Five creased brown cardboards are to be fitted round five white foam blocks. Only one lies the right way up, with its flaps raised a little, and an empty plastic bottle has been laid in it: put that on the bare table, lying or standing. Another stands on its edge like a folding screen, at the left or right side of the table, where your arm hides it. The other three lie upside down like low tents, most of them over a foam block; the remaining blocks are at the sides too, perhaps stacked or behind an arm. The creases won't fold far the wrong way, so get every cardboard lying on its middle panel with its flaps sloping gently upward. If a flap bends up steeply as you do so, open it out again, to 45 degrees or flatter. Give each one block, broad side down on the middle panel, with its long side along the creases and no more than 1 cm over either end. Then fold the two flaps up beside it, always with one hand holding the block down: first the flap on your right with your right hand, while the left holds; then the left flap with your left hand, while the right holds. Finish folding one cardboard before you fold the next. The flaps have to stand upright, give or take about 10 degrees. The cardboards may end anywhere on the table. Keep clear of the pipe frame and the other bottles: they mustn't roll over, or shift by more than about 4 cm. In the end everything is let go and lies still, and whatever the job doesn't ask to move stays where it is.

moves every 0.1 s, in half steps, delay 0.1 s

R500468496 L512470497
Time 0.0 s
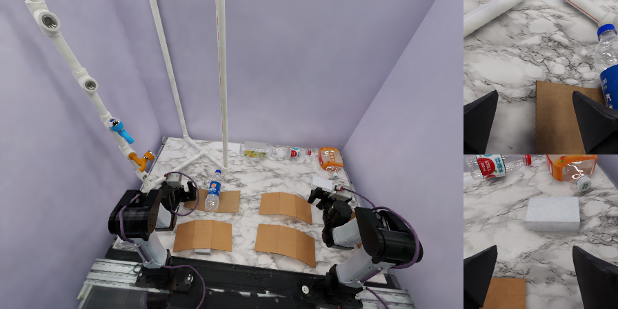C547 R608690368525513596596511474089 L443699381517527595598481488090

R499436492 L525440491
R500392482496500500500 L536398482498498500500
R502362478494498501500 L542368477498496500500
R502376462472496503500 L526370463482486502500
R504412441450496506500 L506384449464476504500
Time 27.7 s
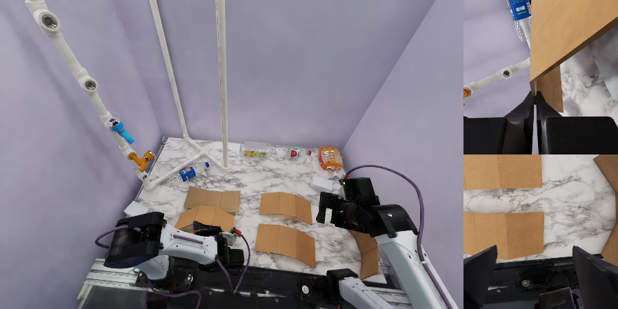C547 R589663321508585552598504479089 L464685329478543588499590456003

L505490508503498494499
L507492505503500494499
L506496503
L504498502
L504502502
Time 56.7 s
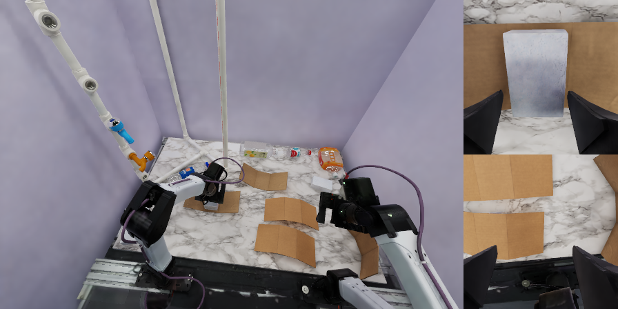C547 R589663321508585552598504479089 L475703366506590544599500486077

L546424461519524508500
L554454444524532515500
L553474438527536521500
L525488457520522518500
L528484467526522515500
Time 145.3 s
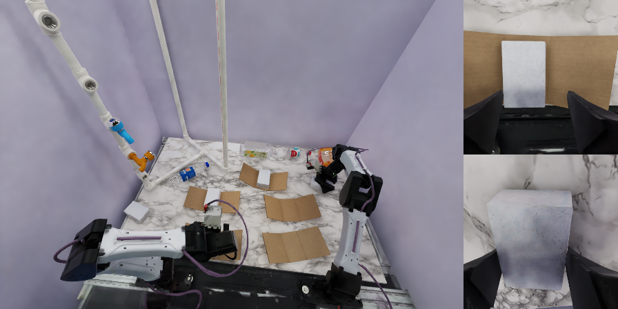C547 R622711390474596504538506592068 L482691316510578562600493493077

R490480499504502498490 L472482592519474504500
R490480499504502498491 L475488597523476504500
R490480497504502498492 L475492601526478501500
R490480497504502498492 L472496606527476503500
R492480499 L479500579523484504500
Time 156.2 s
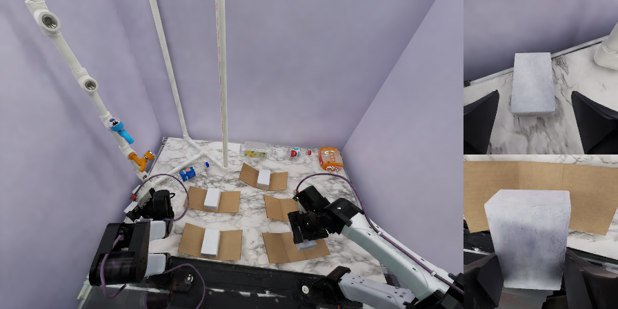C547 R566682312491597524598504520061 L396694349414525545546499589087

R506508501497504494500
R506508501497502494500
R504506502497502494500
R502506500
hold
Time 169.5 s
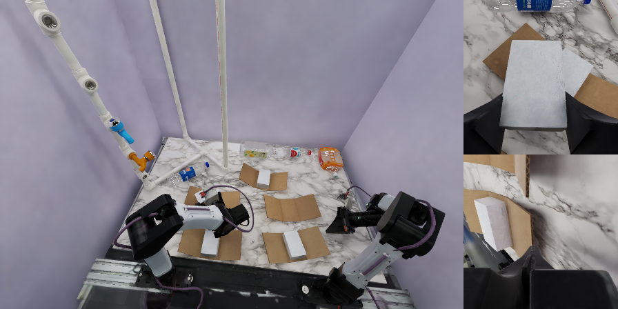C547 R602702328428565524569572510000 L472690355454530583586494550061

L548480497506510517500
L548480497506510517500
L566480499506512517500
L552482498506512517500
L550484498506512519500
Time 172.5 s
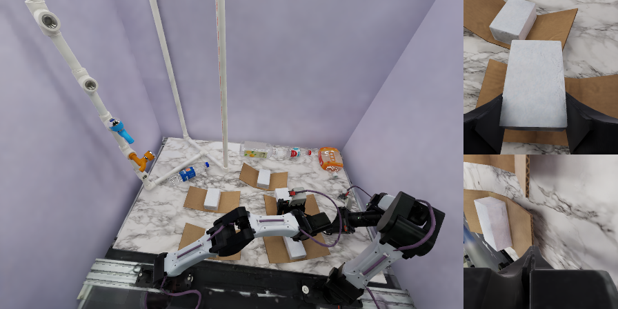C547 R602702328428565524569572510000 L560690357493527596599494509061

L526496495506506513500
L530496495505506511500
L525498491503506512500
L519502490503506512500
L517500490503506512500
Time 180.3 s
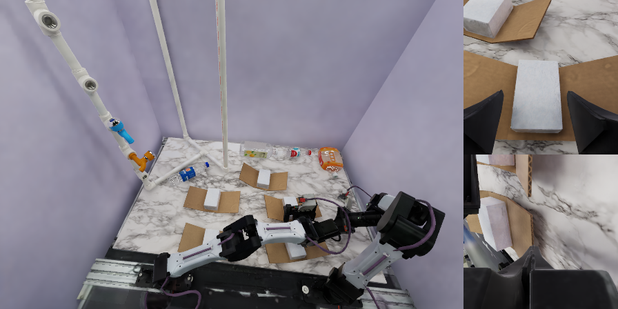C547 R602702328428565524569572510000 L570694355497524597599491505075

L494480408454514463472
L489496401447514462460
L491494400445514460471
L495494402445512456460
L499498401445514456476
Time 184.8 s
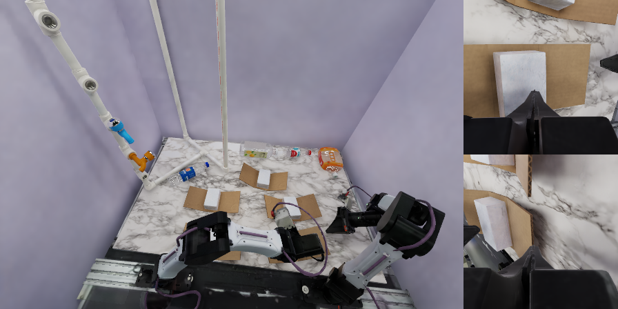C547 R602703328428565524569572510000 L565697318535569563583446513000

R502530498 L504532502
R498534498 L500544500501500506500
R496536500 L498550498501500508500
R498532502504498496500 L496546498501500508500
R501526506504498496500 L494540497501502508500
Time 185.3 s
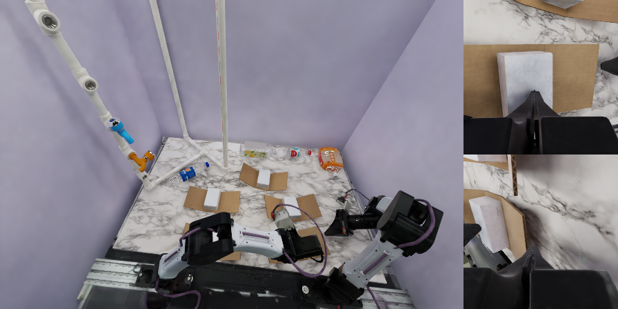C547 R601706327427565523568573508000 L564701318534570563584448513000

R501522506504498496500 L491544495499502510500
R500518504 L487548495499502510500
R498518502 L485552494497502512500
R498516502 L481556492498504514500
R498516502 L479558492496504517500
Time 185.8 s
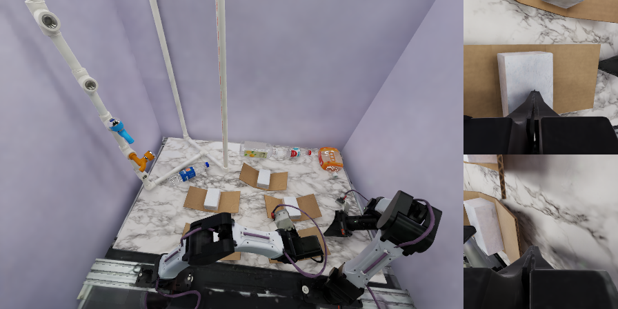C547 R601709327428565524568572509000 L565701318534570563584448513000

R498514502 L479558492496504517500
R498512502 L479558490498504516500
R498510502 L479558490498504516500
R498508502 L479558492496504517500
R498508502 L479558492496504517500
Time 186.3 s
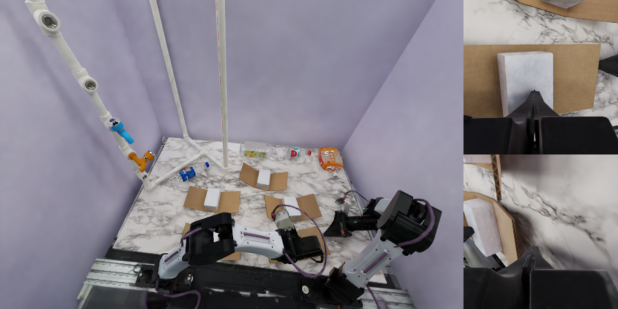C547 R601709327428565524569572509000 L565701318534570563584448513000

R498508502 L481558490496504517500
R498506502 L479556490496504517500
L479556490496504517500
L479556490496504517500
L479554490496504517500
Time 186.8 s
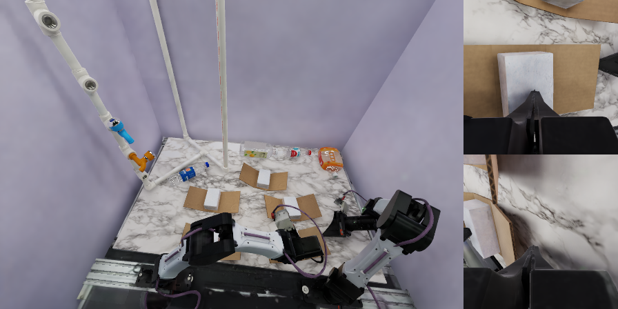C547 R601711327428565524569572510000 L565702318534569564584447513000

L479554490496504517500
L479556490496504517500
R496500498 L479556490496504517500
R494500497 L479556490496504517500
R485500496 L477556491496504517500
R480498498 L477556491496504517500
R472490499 L477556491496504517500
R468480502506502497500 L477556491496504517500
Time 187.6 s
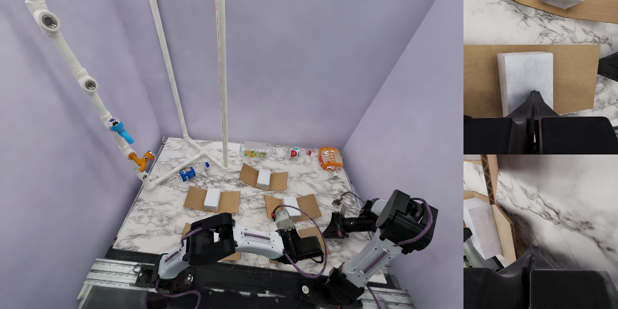C547 R598712326427565521568573508000 L565702318534569564584447512000

R466462506509502495500 L477556491494504517500
R465446508509504495500 L477556491494504517500
R461434510510504497500 L477556491494504517500
R455430507508504499500 L477556491494504517500
R446434502504506504500 L477556491494504517500
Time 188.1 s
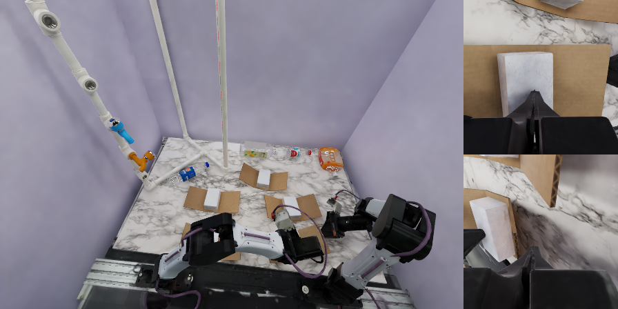C547 R591706325430568521571570511000 L565702318534569564584447512000

R441442496501506508500 L477556491494504517500
R447452496499506510500 L477556491494504517500
R453462497499508510500 L477556491494504517500
R460470498501508508500 L477556491494504517500
R462472498503506508500 L477556491494504517500
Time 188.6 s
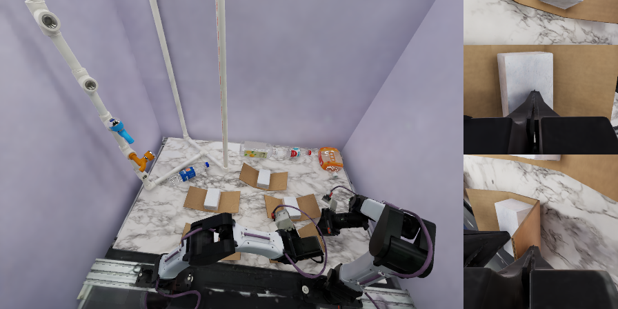C547 R583700324430568521571570510000 L565702318534569564584447512000

R468474506507506505500 L477556491494504517500
R477476511509504505500 L477556491494504517500
R479480512509504505500 L477556491494504517500
R479482512509504505500 L477556491494504517500
R479484512509504505500 L477556489494504517500
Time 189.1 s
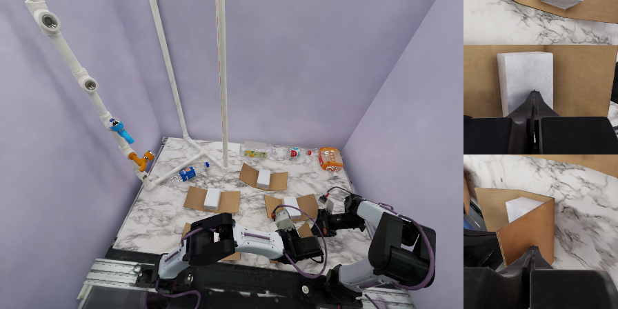C547 R578698322430568520571570508000 L565702318534569564584447512000

R481484512511504505500 L477556491494504517500
R485484512511504505500 L477556491494504517500
R489484513511502505500 L477556491494504517500
R491484513511502505500 L477556491494504517500
R494484515511502505500 L477556491494504517500
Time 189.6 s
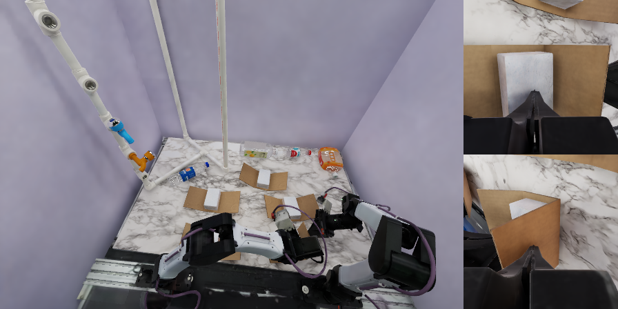C547 R576698322430568520571570507000 L565702318534569564584447512000

R494484515511502505500 L477556491494504517500
R493484513513500505500 L477556491494504517500
R495486511510500503500 L477556491494504517500
R497490508508500503500 L477556491494504517500
R498496504 L477556491494504517500
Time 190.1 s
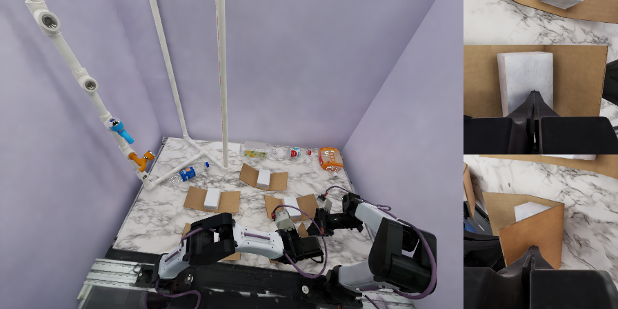C547 R576697323429567523570571509000 L565702318534569564584447512000

L477556491494504517500
L477556491494504517500
L477556491494504517500
L477556491494504517500
L477556491494504517500
L477556491494504517500
L477556491494504517500
R510494499 L487528493497502508500
R518484502500500496500 L498500498500500500500
R524476501497498494500 L510472503503500492500
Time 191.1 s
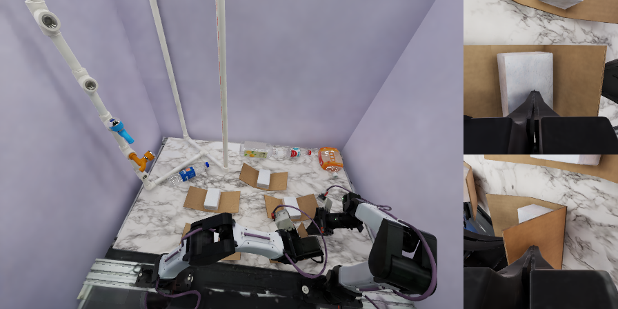C547 R575696324429566524569572510000 L565702318534569564584447512000

R523476504497498494500 L508472503503500492500
R525452505498496482500 L514434502504498483500
R522434500496496468500 L519394504503498475500
R509424487495496458500 L512378503505498471500
R491422475495496454500 L508368499504498467500
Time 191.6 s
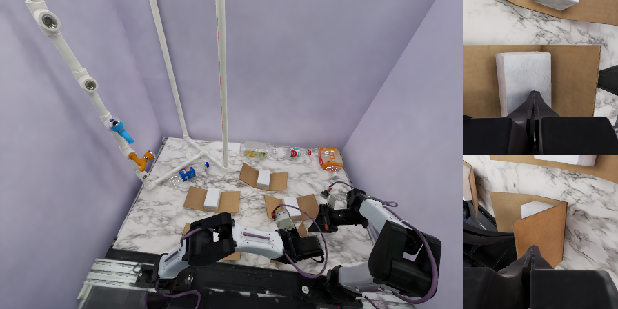C547 R578690325432569524573567512000 L566699319536568564582445512000

R467446453489500459500 L481390488505498469500
R456470445486504463500 L451424477505498475500
R451494455486508467500 L430456468504498479500
R450512467487512471500 L430462466504498477500
R466524480487516477500 L451456475503496475500
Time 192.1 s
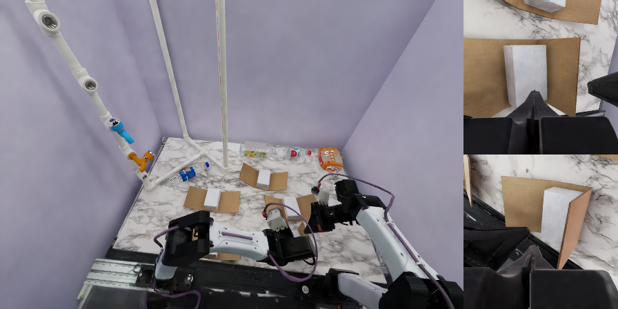C547 R568680317445581520583552520000 L556690315541564565578439511000

R475536497491518475500 L455450479505496473500
R479540510499518472500 L453450477505494471500
R484536516503514473500 L455458479503496475500
R498548520506512467500 L449464476503494475500
R515562528507512459500 L447466478503494473500
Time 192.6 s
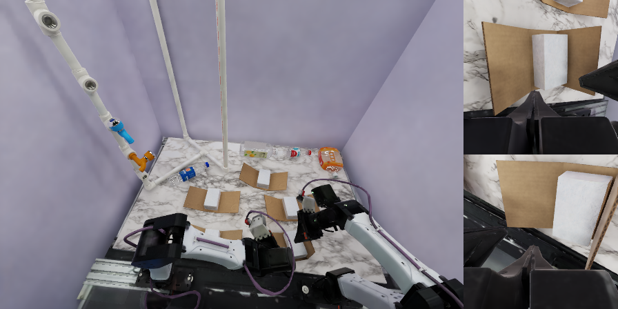C547 R560686312454588513588543517000 L543689308545561565575435509000

R521558526508510461500 L456472483504494477500
R523558526506508463500 L462488488502494480500
R527548529510510467500 L479496496502494480500
R525542529511508469500 L479508496502494482500
R521530526509506475500 L486510498502496486500
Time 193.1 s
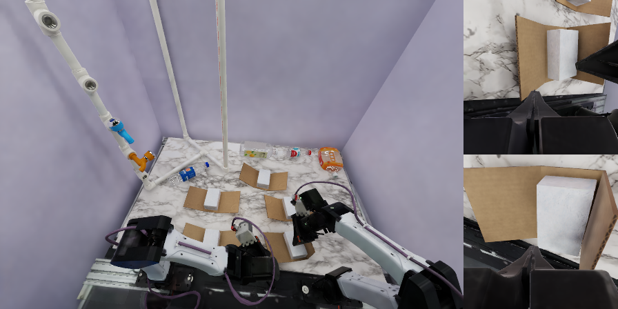C547 R561695312470595513595528516000 L533692305547559566573432509000

R517516524510506481500 L498498498500496484500
R515508525509506487500 L506490501500496484500
R512506519509506489500 L506490501500498486500
R512506517507506489500 L504492502501498488500
R512504517507506489500 L502496500501498490500
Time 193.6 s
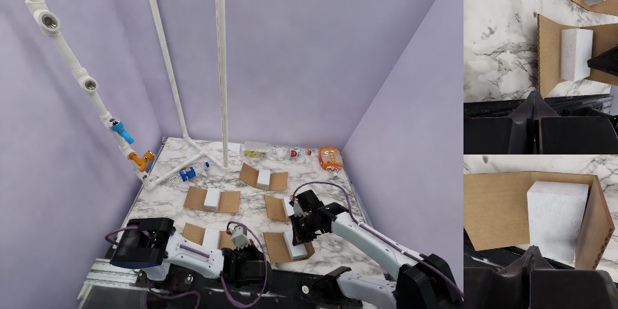C547 R562698313475596514596523516000 L529696304547559566572431510000

R510504513505504491500 L502496500501498492500
R507502509503504494500 L502498500501498492500
R505500508 L504496500501498492500
R502500504 L506494499501498492500
L508490501501498492500
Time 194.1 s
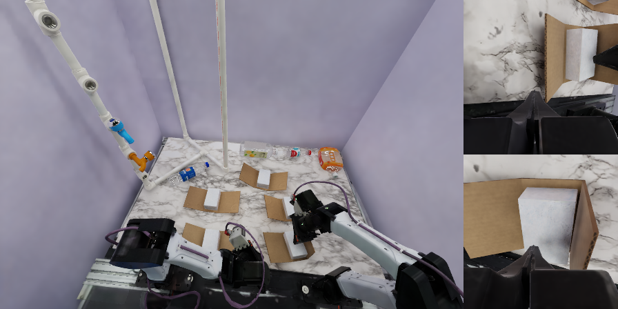C547 R564699315480596517597518514000 L528698304547559566572431510000

L508490501501498492500
L506490501501498494500
L506492501501498494500
L506492501501498494500
L504492502
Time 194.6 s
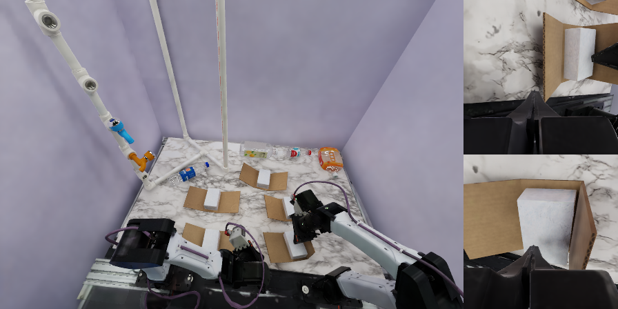C547 R564699315480596517597518514000 L529698304548558566571430510000

L502496502
hold
hold
hold
R498504500 L502504500
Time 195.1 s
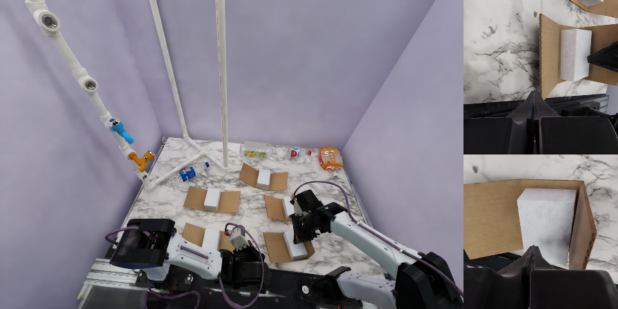C547 R564699315480596517597518514000 L529697304549557566569429510000

R498508502 L502512500
R500516502 L506520501
R500522502 L506530501
R502528500 L508534501
R504530498498498500500 L510532503
R504524498 L510520503
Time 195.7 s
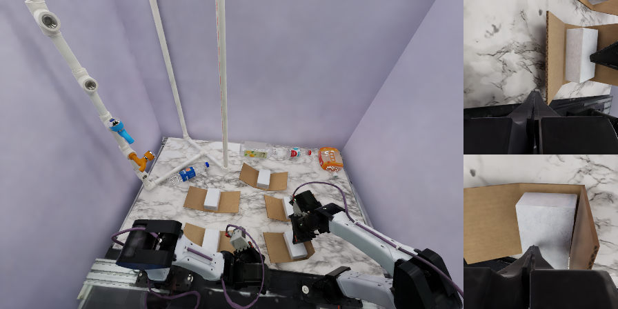C547 R564701316480597517597518514000 L530701304549557566570429510000

R504520496498498498500 L508518503
R505518493 L508516503
R509520491498498496500 L506520503
R509520491 L504518504
R509516491 L505516506
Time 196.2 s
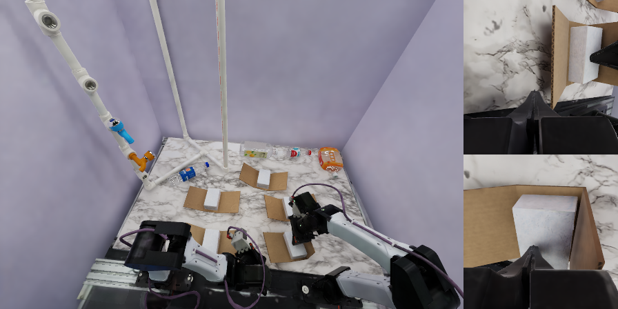C547 R564703316480597517597518514000 L531704304549556566569428510000

R507516491 L507516505
R507516491 L505516506
R507516491 L502514504
R507516491 L500508502
R507514491 L500504502
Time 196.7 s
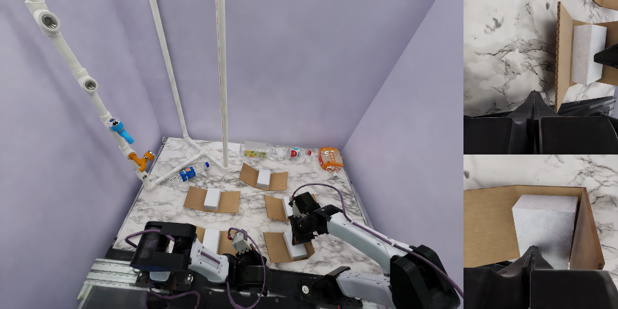C547 R564703316480597517597518514000 L532706304549556566569428510000

R507514491 L498506504
R507514491 L498506504
R507514491 L498506502
R507514491 L498504502
R507514491
R507514491
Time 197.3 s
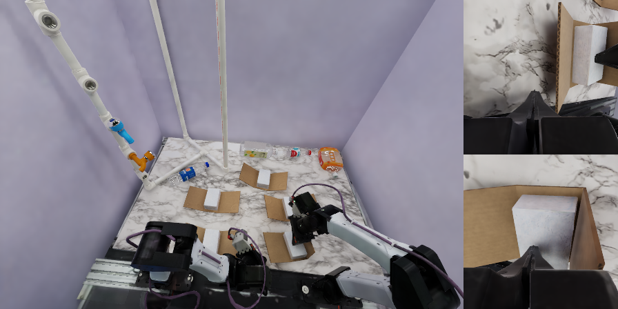C547 R564703316480597517597518514000 L532707304549556567569428510000

R507514491
R507514491
R507514491
R507514491 L504502498498500502500
R507514491 L506502497
R507514491 L514502500
R507514491 L522500502
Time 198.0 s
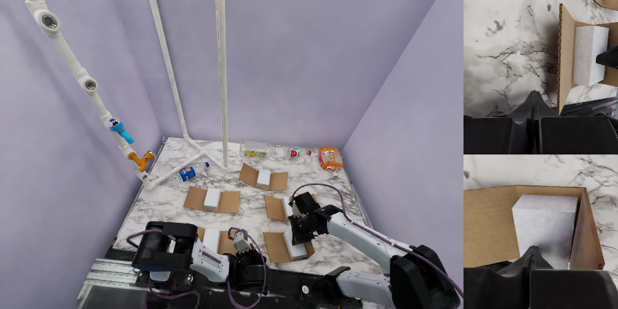C547 R564703316480597517597518514000 L532707304549557567570429509000

R507514491 L534492502
R507514491 L549482503
R507514491 L559466502
R507514491 L561458503
R507514491 L561450503
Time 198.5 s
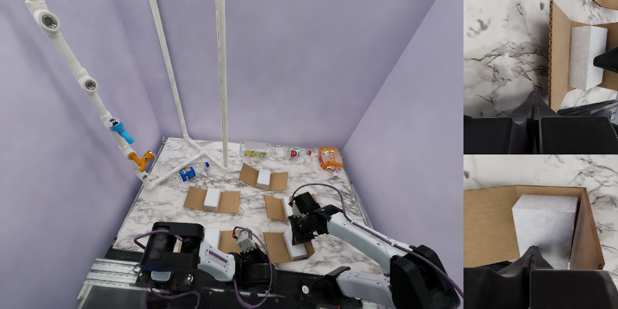C547 R564703316480597517597518514000 L537707305548557567570429510000

R507514491 L561448505
R507514491 L559452505
R507514491 L553462504
R507514491 L543472503
R507514491 L536482502
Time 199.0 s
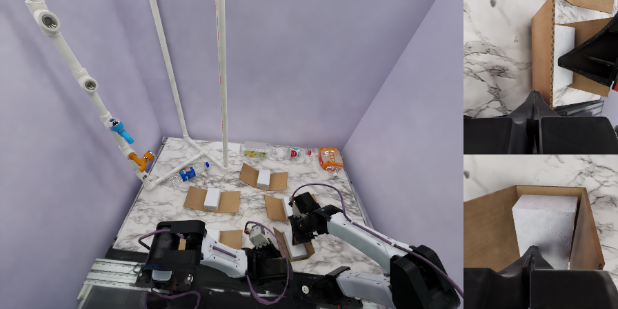C547 R564703316480597517597518514000 L548699307549556567569428510000

R507514491 L532484502
R507514491 L532484500
R507514491 L532482500
R507514491 L528480499
R507514491 L528482499
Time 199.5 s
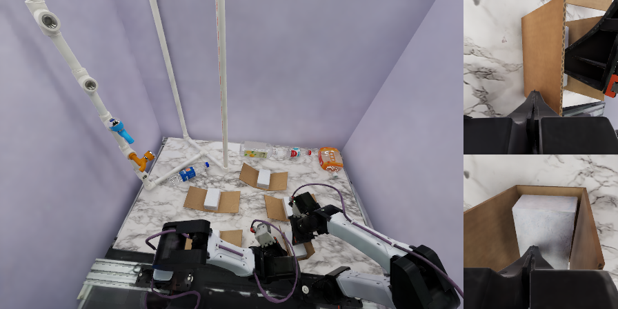C547 R564703316480597517597518514000 L552698307548557567571430510000

R507514491 L528482501
R507514491 L530484501
R507514491 L528484501
R507514489 L522484500
R507514491 L518484498
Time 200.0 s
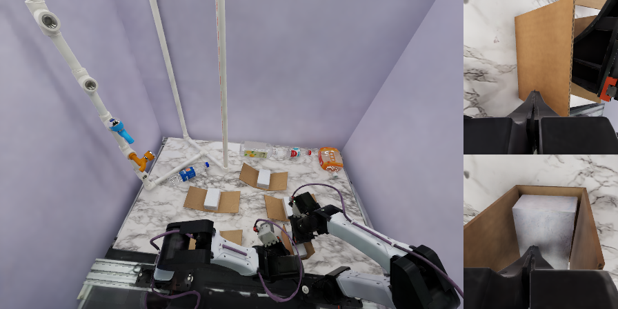C547 R564703316480597517597518514000 L555698308547558567571430510000

R507514491 L516484498
R507514491 L516482498
R507514491 L516482498
R507514491 L514484498
R507514491 L510490497
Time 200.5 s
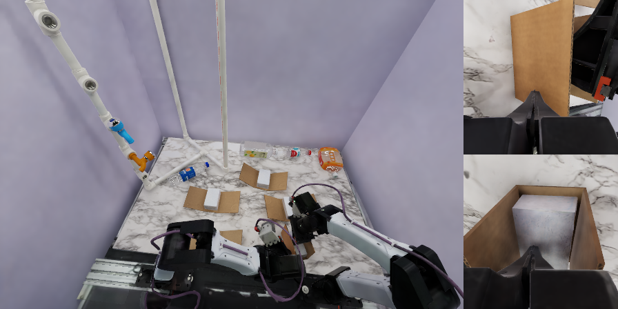C547 R564704316480597517597518514000 L556697308548557566570430510000

R507514489
R507514491
R507514491
R508490495498498498500 L481492496
R506466501500498502500 L463482494
R513430505 L447460496
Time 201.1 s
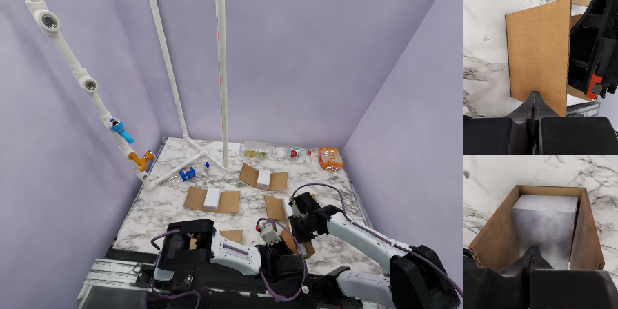C547 R564703316480597517597518514000 L557696308548557566570430510000

R517396506 L434438499
R521372512 L455422531500502498500
R525368503 L480422557500504500500
R536404502499496506500 L501452578501506506500
R543438503495498509500 L517466585501508508500
